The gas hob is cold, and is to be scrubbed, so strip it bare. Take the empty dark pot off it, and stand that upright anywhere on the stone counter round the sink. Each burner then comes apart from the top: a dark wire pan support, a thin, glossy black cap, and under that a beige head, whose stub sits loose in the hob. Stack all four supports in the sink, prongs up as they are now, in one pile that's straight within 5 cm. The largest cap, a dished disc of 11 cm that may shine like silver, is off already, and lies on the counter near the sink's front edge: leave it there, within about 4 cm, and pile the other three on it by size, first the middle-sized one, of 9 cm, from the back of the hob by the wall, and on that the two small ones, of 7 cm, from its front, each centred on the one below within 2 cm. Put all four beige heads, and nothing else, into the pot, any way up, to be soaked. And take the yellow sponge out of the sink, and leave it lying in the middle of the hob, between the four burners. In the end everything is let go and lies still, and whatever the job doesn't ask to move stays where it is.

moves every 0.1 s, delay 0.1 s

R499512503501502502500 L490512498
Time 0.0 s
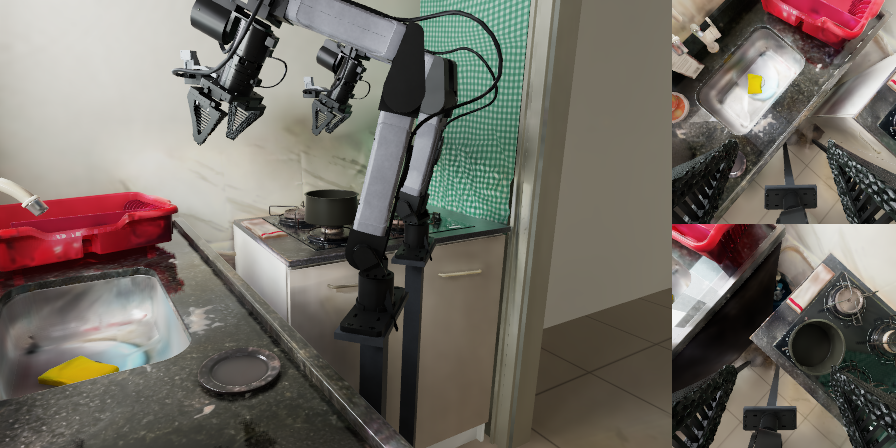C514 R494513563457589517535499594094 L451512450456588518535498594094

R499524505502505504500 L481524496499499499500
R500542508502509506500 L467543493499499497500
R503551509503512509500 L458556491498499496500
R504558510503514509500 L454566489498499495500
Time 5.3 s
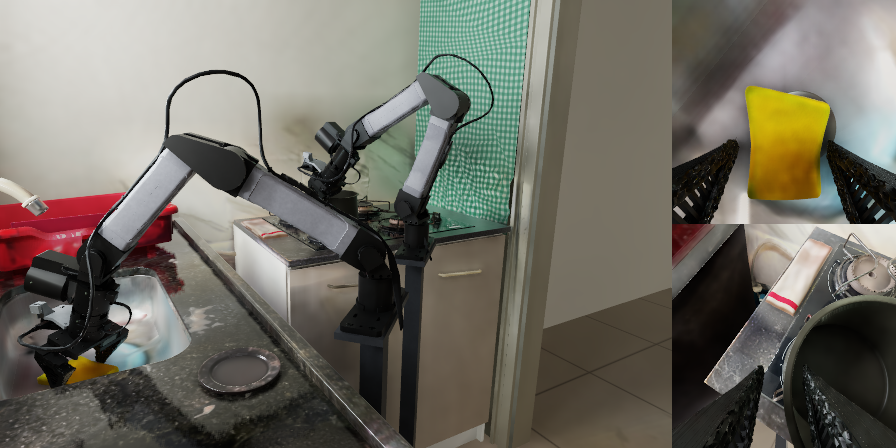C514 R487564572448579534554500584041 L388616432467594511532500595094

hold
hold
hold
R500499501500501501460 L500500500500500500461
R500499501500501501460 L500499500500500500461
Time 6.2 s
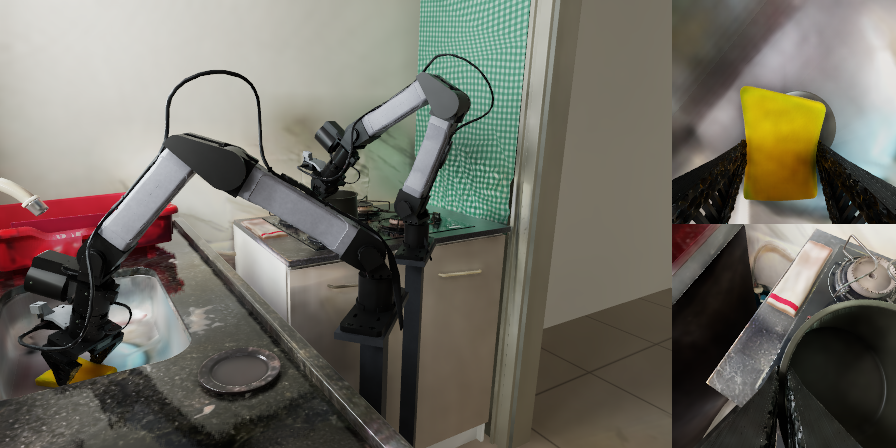C514 R486563572448579533554501584008 L388616432467594511532500595070

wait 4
R493481506504500505493 L495486500500500502490
R486461510507500509493 L491473500500500505490
R482444506507496509493 L499457504500500505490
R478427501507492510493 L508441508500500504490
R467438475506487507493 L517418514500500506490
R459457448504482504493 L520406518500499508490
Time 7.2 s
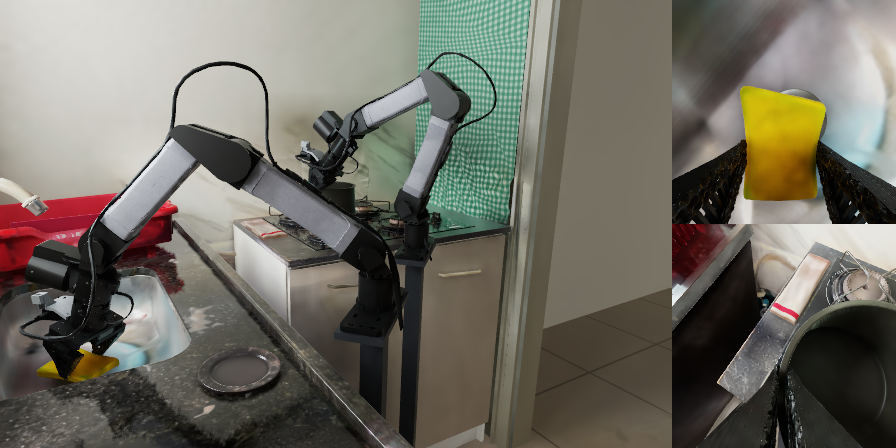C514 R482552571444577532551501586008 L390606432466593511532500595070

R455479432501481501493 L535411523500499506490
R456490434500486500493 L548421523500498503490
R454494441501489500493 L568442518500497498490
R452493443502491500493 L578456515499496497490
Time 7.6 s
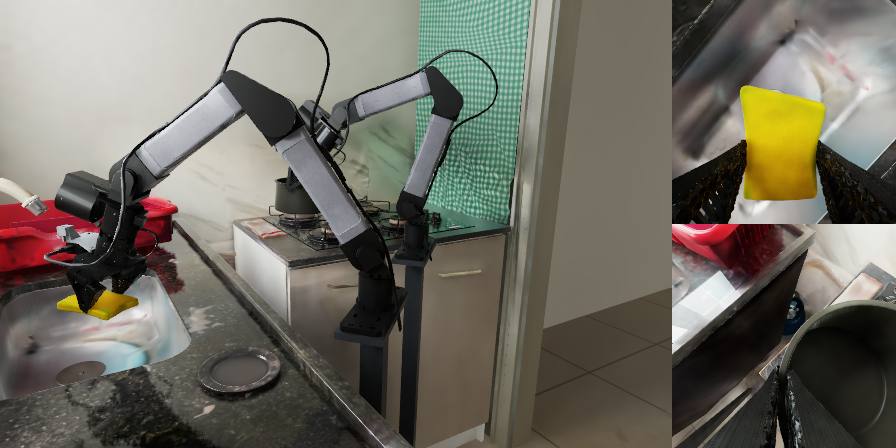C514 R468551544441579514527502596008 L403579440462592513534500594070

R447490445503491502493 L585467512499495497490
R443489445503490504493 L586471511499495498490
R440490447503489505493 L586473509499495499490
R438493448503489505493 L584474509499495499490
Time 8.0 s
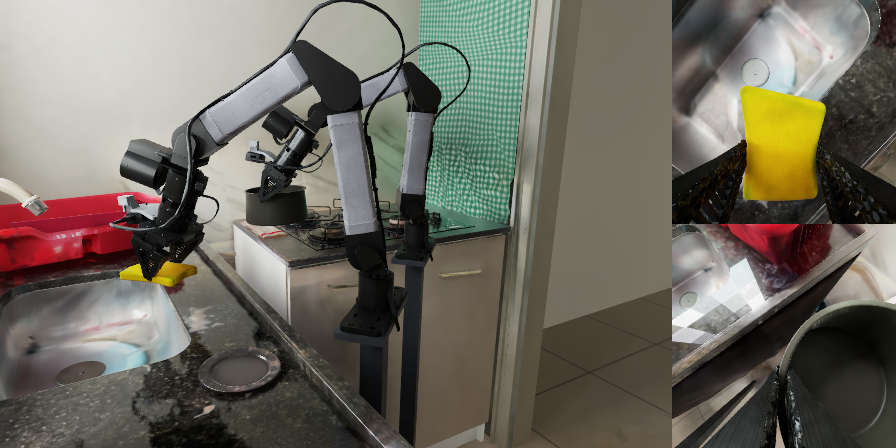C514 R452554523442581505511502599008 L431569446466593513533498594070

R435495449503488505493 L571480507498494500490
R433496449502487505493 L558486504498494500490
R430497450502486506493 L535495499498494499490
R429498450502484506493 L519501496498495499490
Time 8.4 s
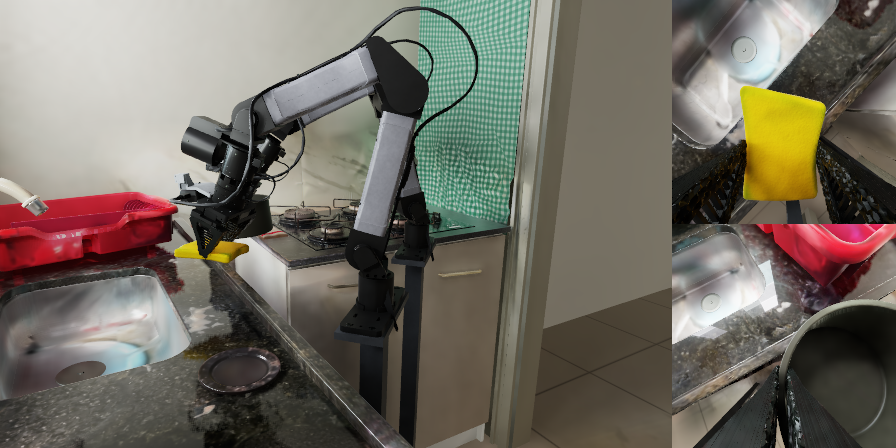C514 R435558508442581498499502600008 L449562449465593513532499595070

R429501451502483505493 L510505495498496499490
R431503452502482504493 L510506496498497498490
R441502460501484505493 L509505496498497499490
R450499467501486506493 L509505496498497499490
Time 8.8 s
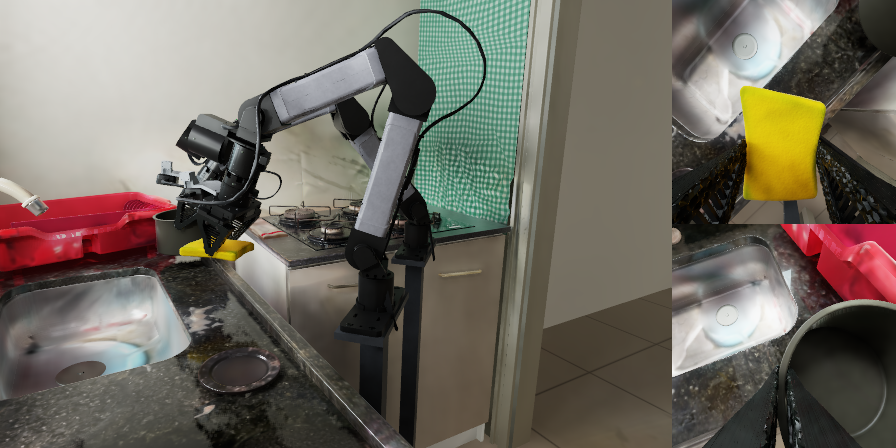C514 R410565491443581488482502598008 L451562449466593512530499595070

R470491480501490505493 L507503497
R482485489501493506493 L504501498
R491482496501496505493 L502500499
R493483498501497505493
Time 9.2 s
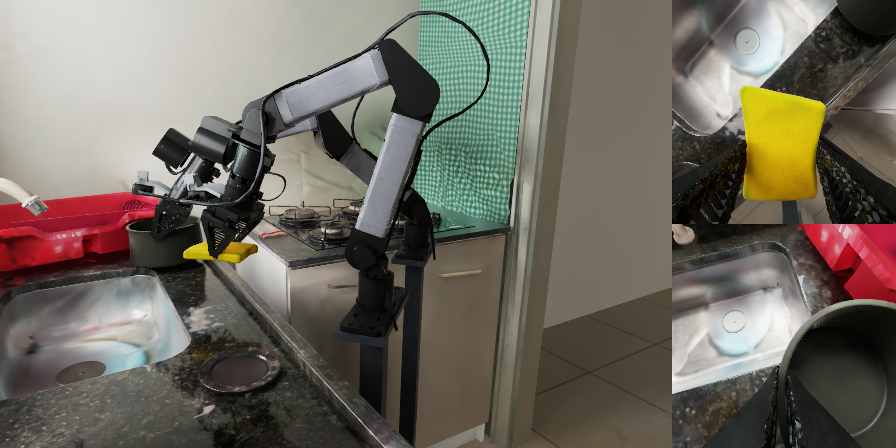C514 R404567486444581484476503597008 L453562448466593510528500596070

R492484499501498505493
R493485499501498505493
R493487499501498504493
R495491500501499503493
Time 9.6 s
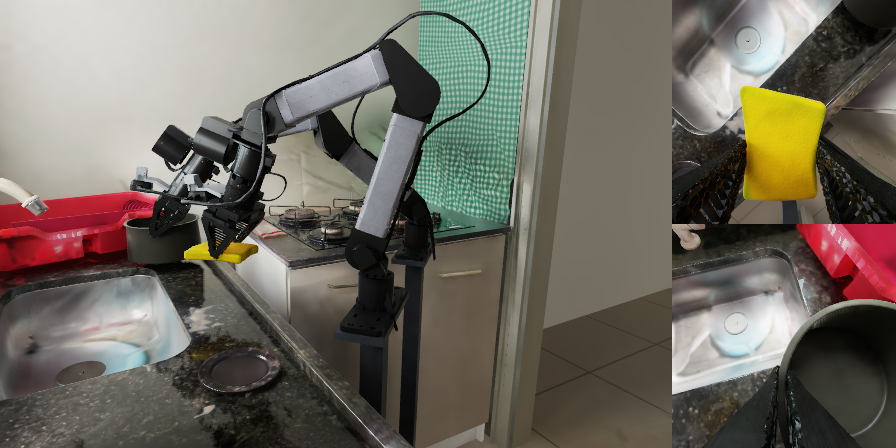C514 R403565486442580483475502597008 L453562448466593510528500596070

R497494501
hold
hold
hold
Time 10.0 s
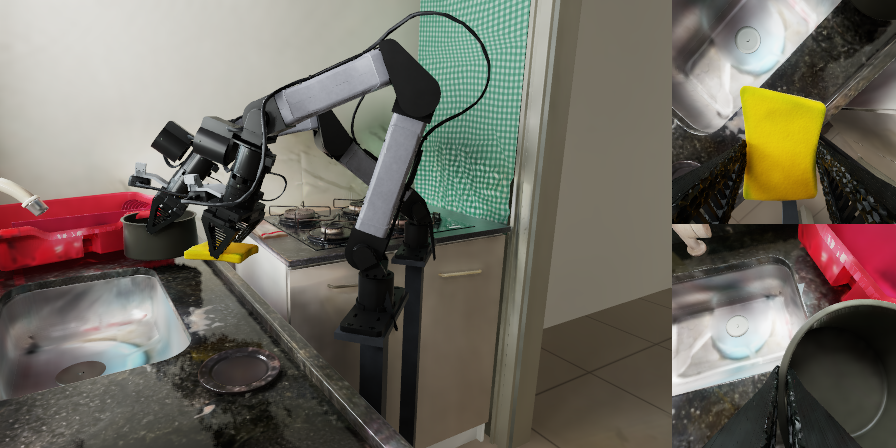C514 R402563485441579482473501596008 L453562448466593510528500596070

hold
R500509501
R500518501
R502522502
R506524503502500497493
R506521502501500497493
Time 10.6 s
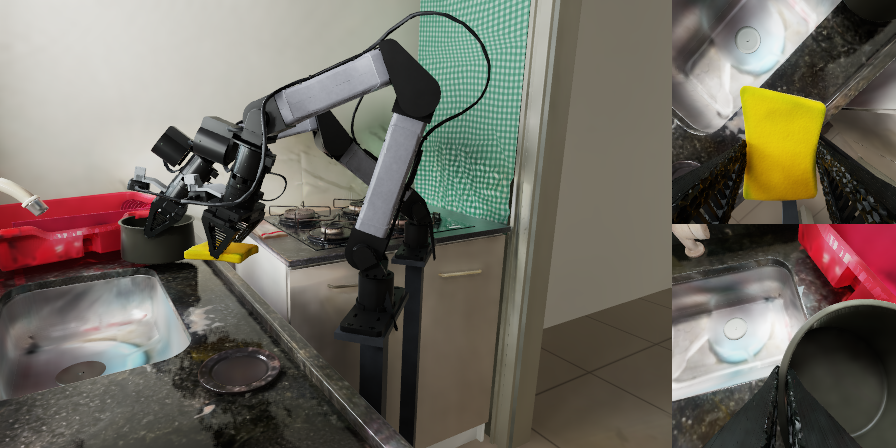C514 R401566485439577483473501596008 L453562448466593510528500596070

R504518501
R505515501
R505513501
R505511501
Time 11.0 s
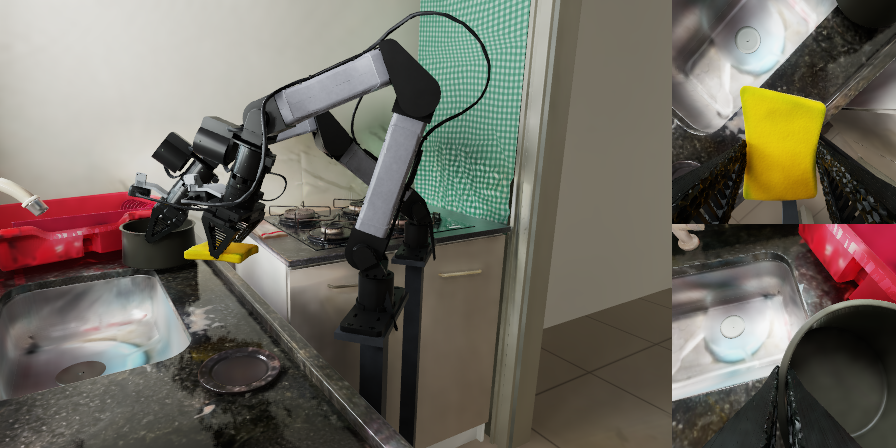C514 R401568485439577483473500596008 L453562448466593510528500596070

R505510501
R505511501
R505510501
R504508501
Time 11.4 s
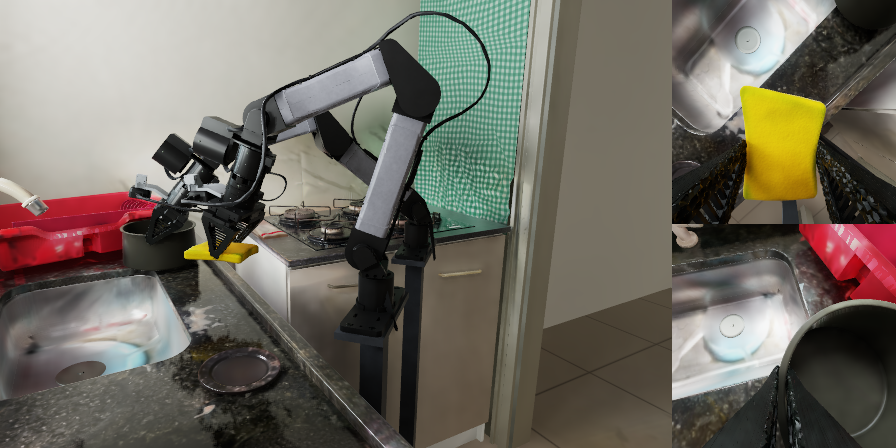C514 R402569485440578483473500596008 L453562448466593510528500596070

R502504500
R501502500
R501502500
hold
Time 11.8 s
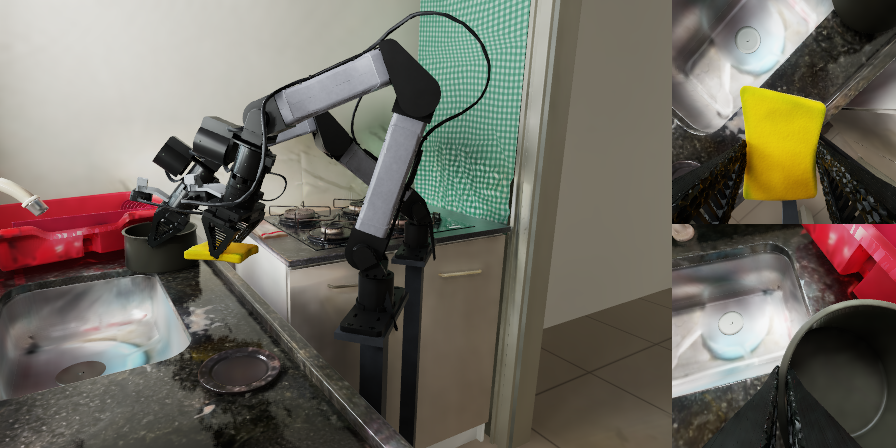C514 R402571486440579483473500596008 L453562448466593510528500596070

hold
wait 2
R501500499500500500533
R501500499500500500533
R502501500500500499521
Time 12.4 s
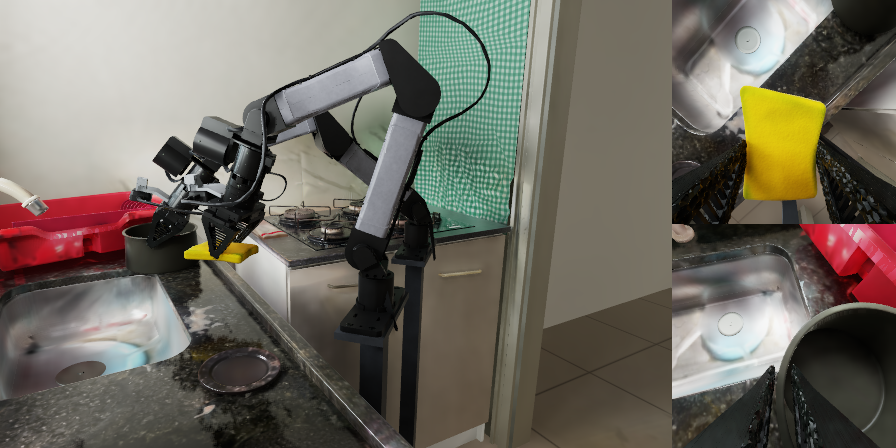C514 R402570486439578484473499596040 L453562448466593510528500596070

R503502499
R503502499
R503502499
R501487499499500501500
R500471498498500504500
R508461502498502504500
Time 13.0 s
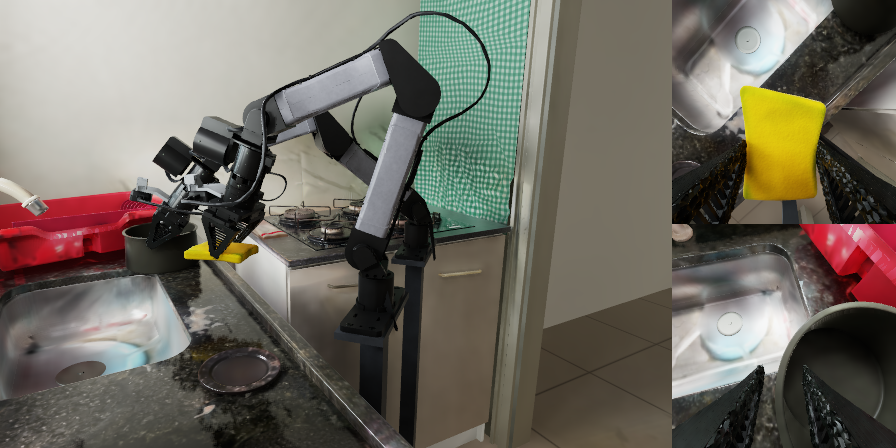C514 R402570486440579484473499596040 L453562448466593510528500596070

R516453505498504503500
R535456521499512501500
R548466536499519499500
R552484554499525498500
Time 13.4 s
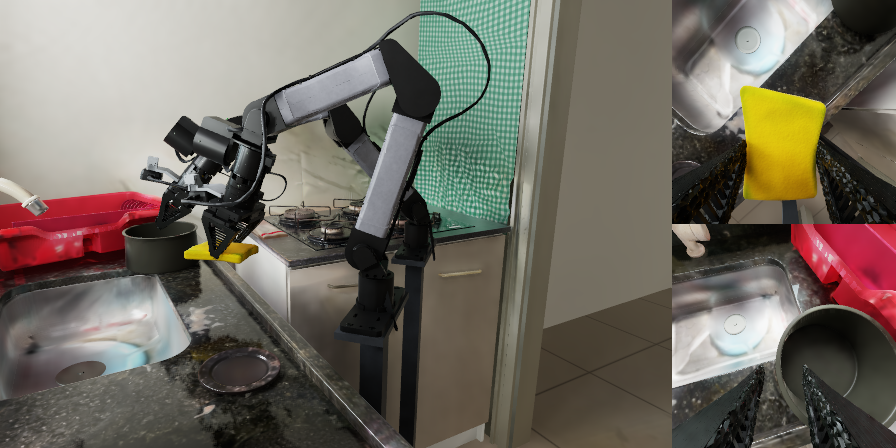C514 R413558491439578488480499598040 L453562448466593510528500596070

R547494565498528500500
R545502575498530500500
R545507582499531499500
R544505580499531500500
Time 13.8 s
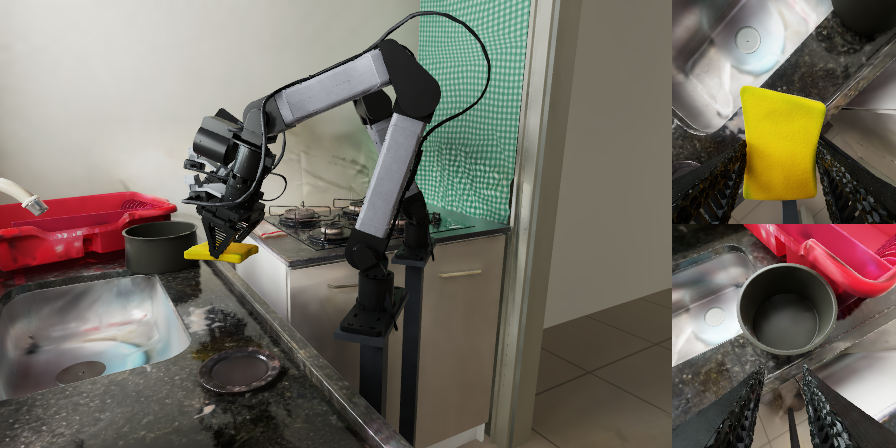C514 R430557512439579504506499600040 L453562448466593510528500596070

R543503577499530501500
R543503576499530502500
R544504576499529501500
R545505576500529501500
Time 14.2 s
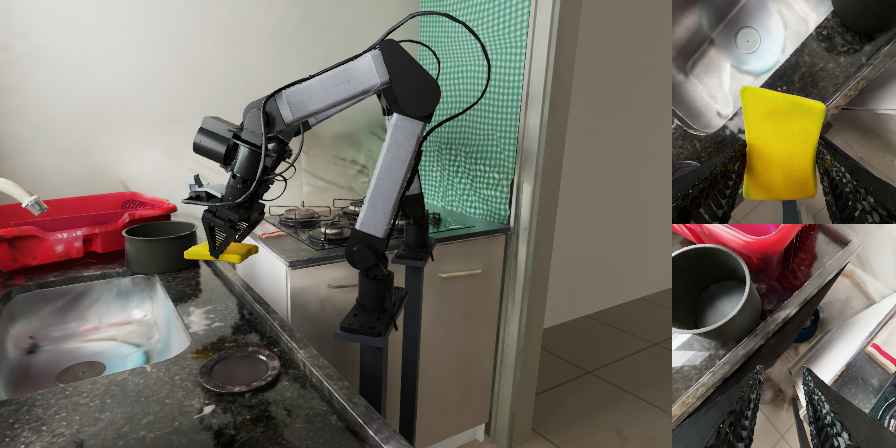C514 R445558536444580522535499593040 L453562448466593510528500596070

R546505575500529501500
R546505574500528501500 L504502513500504500490
R547505573500528501500 L508504526500507500490
R547506573500528501500 L514507545500511500490
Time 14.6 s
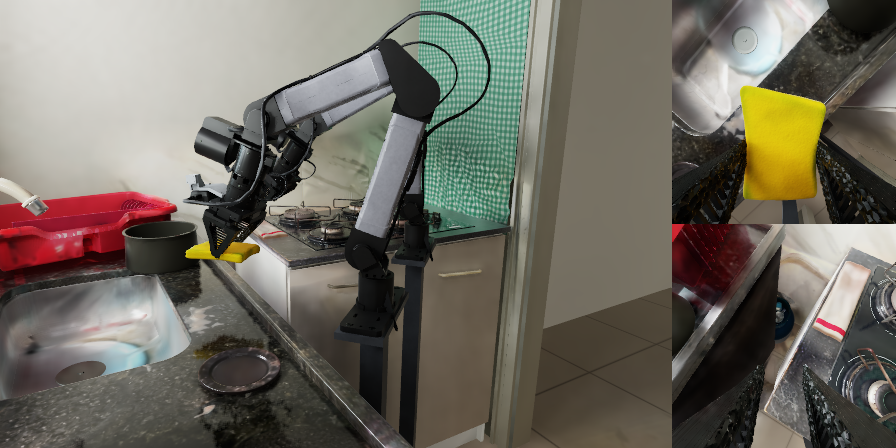C514 R460559561453580538561499579040 L455563452467594512533500594070

R547507572500527501500 L516508557500512501490
R547507571500527501500 L517508564500513501490
R548508570500526500500 L518511565500512500490
R549507569499526500500 L517514566499511499490
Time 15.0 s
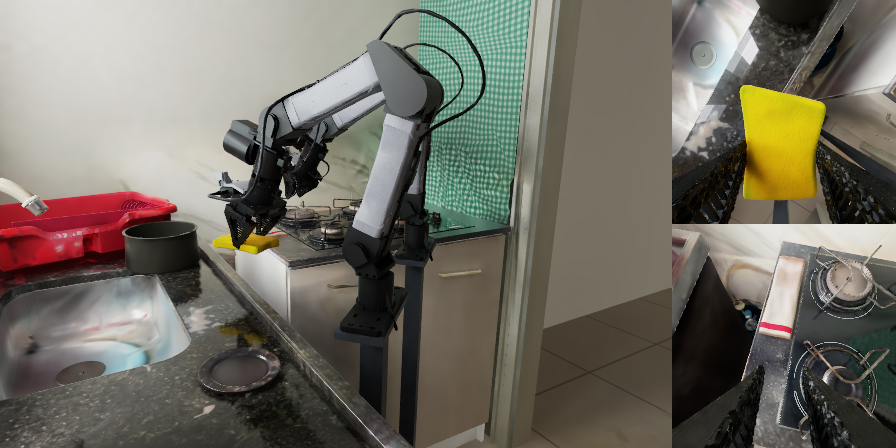C514 R473560582464579549580500560040 L461565472469593519551500586070

R549508569499526500500 L516512567499511500490
R547510569499525500496 L512507570500512501490
R544512571499525500500 L509502574502512503490
R542509572499525500500 L509502575502513503490
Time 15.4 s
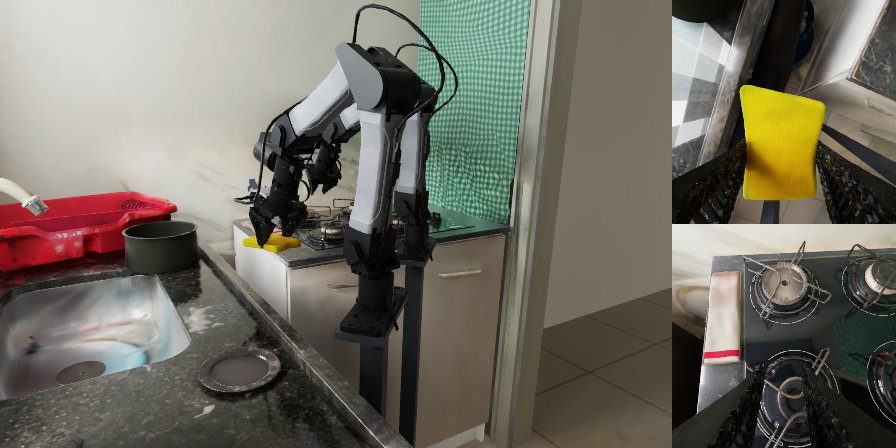C514 R491562605479580557594499535038 L470570494476594522567500574069

R543508573500525500500 L511504575502513502490
R544508573500526500500 L512505576501514502490
R546510573500527500500 L512505577502514502490
R547511572499527500500 L513505578502515502490
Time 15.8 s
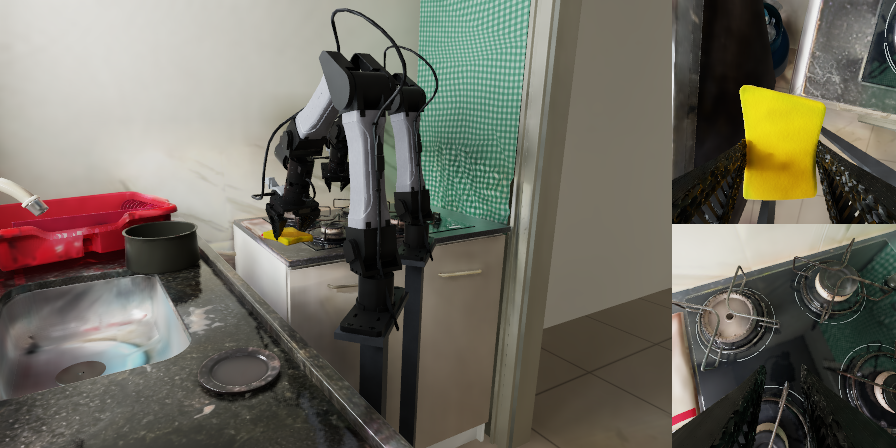C514 R507563632497579561600500505037 L477574521481594527581500558069

R549512570499527499500 L513506577502515502490
R542511559499523499500 L511506565502514502490
R535510548500520500500 L510506552501513501490
R521509529500513500500 L504504531500508500490
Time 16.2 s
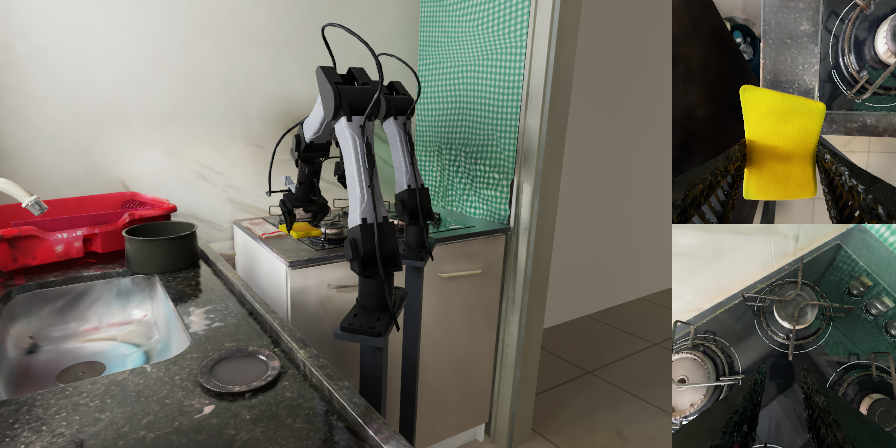C514 R520564652512580559598499481037 L482576542484594531589501546070

R512509515499508500500 L500502519501505500490
R507510506498505499500 L498501510
R505510505499504499500 L498501509
R505511505499504499500 L498501509
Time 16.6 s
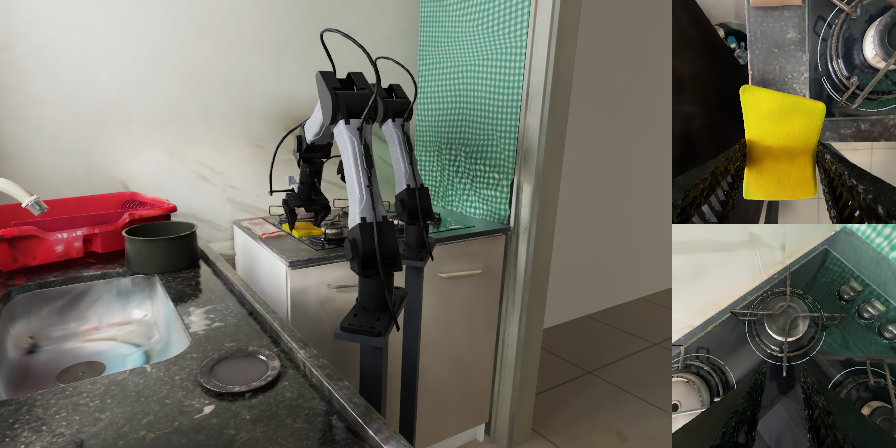C514 R521564654514580559597500477037 L482576544484594531590501543069

R505512504498503499500 L498501509
R504510503499503500500 L499501506
R504505502 L499501503
R503500502 L499500502
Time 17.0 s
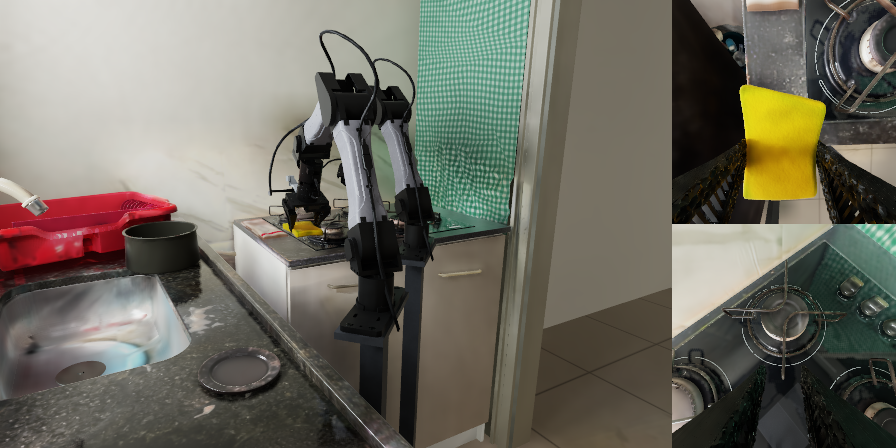C514 R522567655516580557597499475037 L482576546485594532591501542069

hold
hold
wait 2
R499513505 L497510507
R499525509500499500500 L495518514
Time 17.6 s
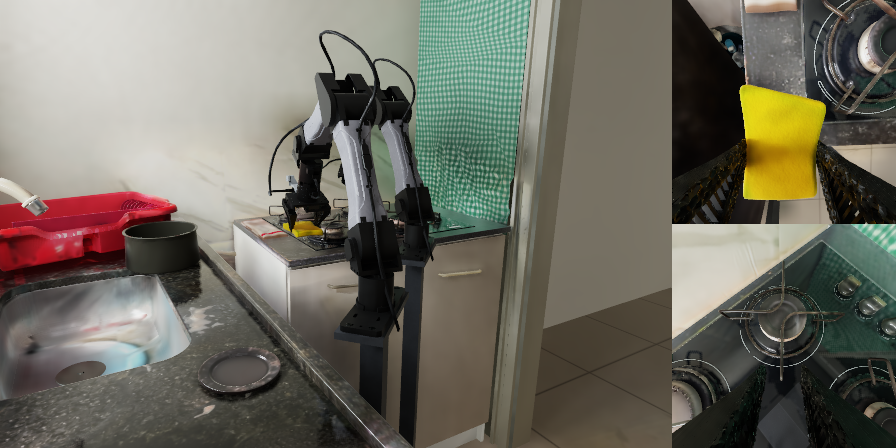C514 R523567656516580558597499474037 L482577547485594532591500541069

R500535507 L494527518
R502539503497498499500 L494530517
R501536498497498499500 L496524513
R501537493496498498500 L497517508
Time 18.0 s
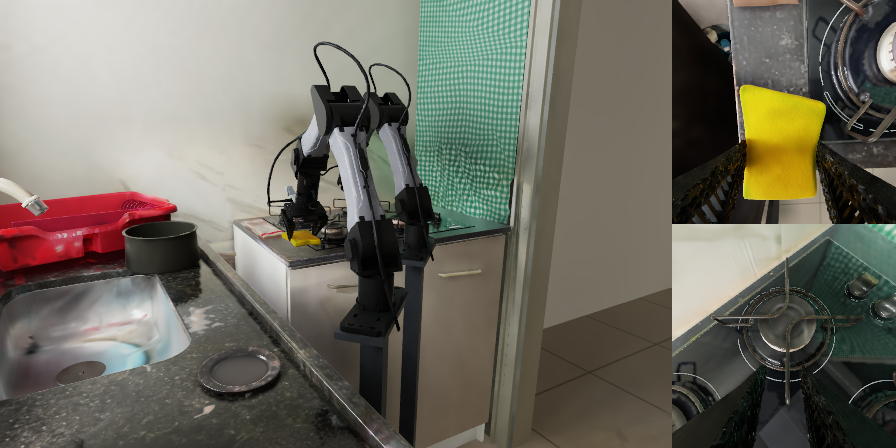C514 R522576661516578560596501473037 L480587553485594531591500541069

R501528491495497498500 L498513504
R501520490496497498500 L499511503
R500511491497497499500 L500509501
R500509492497498499500 L500507498
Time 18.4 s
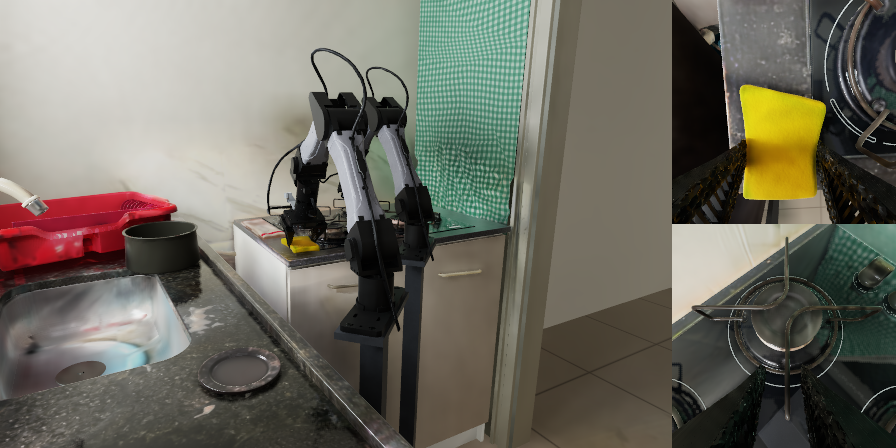C514 R523581660516579560596500473037 L480590555485593533591500541069

R500508492497498499500 L500505497
R500508492497498499500 L501504497
R500507493497498499500 L501504497
R499503496 L501504497
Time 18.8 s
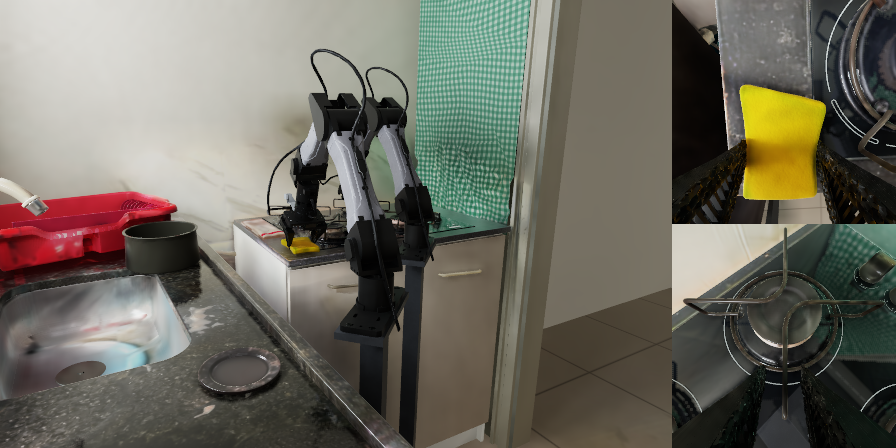C514 R523582659517579558596499473037 L480590555485593533591500541069

R498501498 L501504496
R498501498 L501504496
L501504496
L501504495
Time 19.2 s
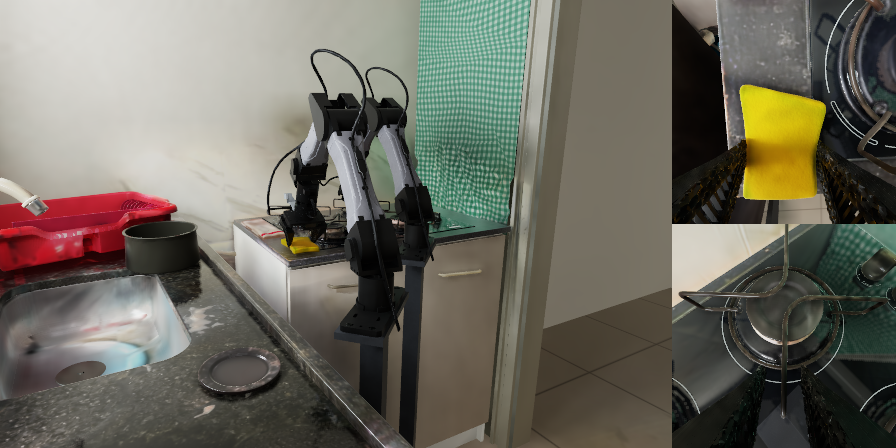C514 R523583658516580558597499474037 L480590555485593533591500541069

L501503496
L500502498
hold
hold
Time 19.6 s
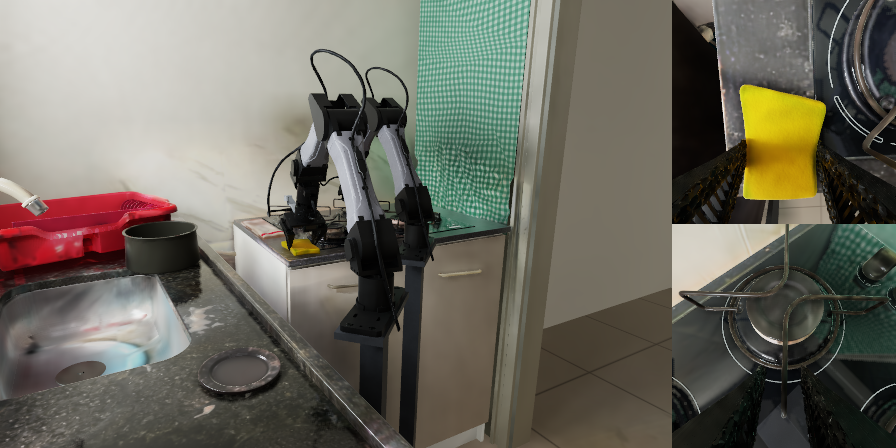C514 R523583658516580558597499475037 L480591554485594532591500541069

hold
R500499500500500500464 L500499500500500501525
R500499500500500500464 L500499500500500500525
R500499500500500500488 L500500500500500500516
hold
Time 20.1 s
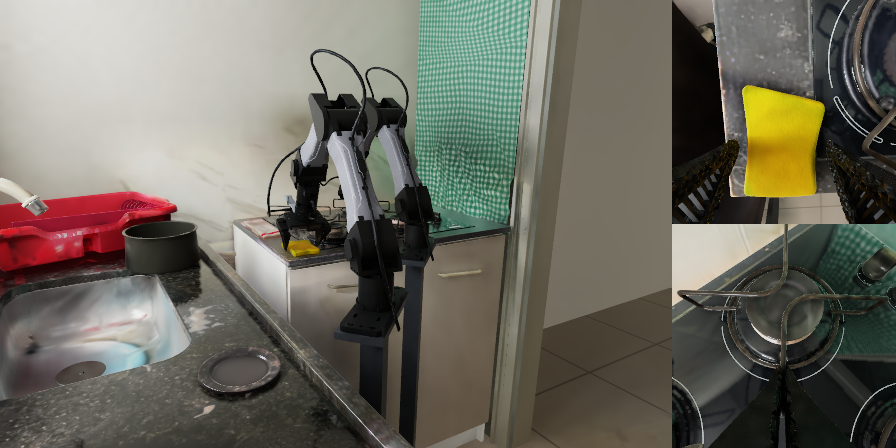C514 R523583658516580558597499474005 L480591554485594532591500541093

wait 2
R498484507504500502496 L497485508503500501500
R495470514507500503496 L495470515507500503500
R494459514507500503496 L495457517508500503500
R494449515508500503496 L495445517508499503500
R495439512508495502496 L496425514509499503491
